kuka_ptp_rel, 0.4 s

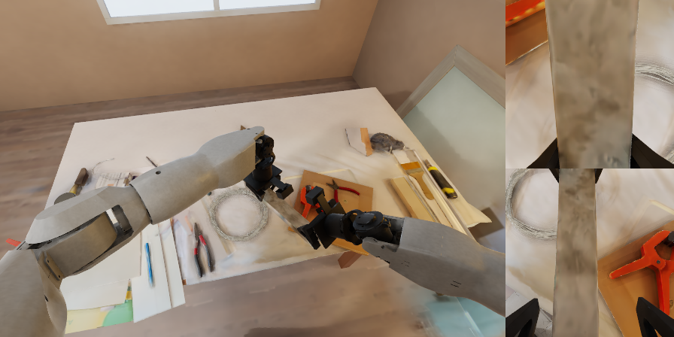R joints -26 -57 63 120 -64 -39 -21, 462 -104 168, 49 41 -77, 66 -75 1, 80. L joints 54 26 -76 -77 -21 0 81, 578 18 127, -14 -11 -98, -67 75 1, 45. Torso joints -53. Base. Head 0 53. Camera 159 63 816, 60 -1 -80, -2 -100 0

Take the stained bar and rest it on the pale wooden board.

R: PTP_REL {A1 -0.32, A2 3.55, A3 3.15, A4 -5.01, A5 2.68, A6 2.66, A7 1.47}
R: GRIP(80.6)
L: PTP_REL {A1 0.41, A2 0.02, A3 -0.70, A4 0.04, A5 1.00, A6 0.10, A7 -0.67}
L: GRIP(0.0)
